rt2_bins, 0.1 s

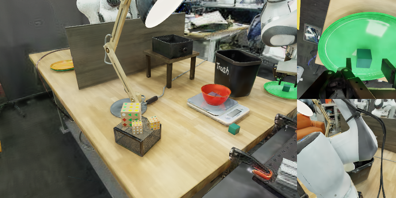R 287 -394 50, 11 -39 -91, 94 33 -3, 52. Camera 27 563 433, 70 -52 -49, -61 -79 -2

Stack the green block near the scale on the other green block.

0 127 138 128 130 129 136 85
